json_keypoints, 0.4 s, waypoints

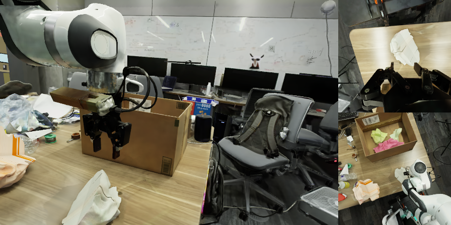R 392 -53 203, 1 1 -100, 26 97 1, 59. Camera 3 -264 436, 96 12 -25, 15 -99 9
{"arm": {"points": [390.6, -54.2, 323.4, 381.6, -91.5, 202.9, 401.8, -14.8, 203.8]}}

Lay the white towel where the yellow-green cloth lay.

{"arm": {"points": [385.5, -54.1, 381.3, 375.1, -92.1, 261.4, 395.6, -16.5, 261.2]}}
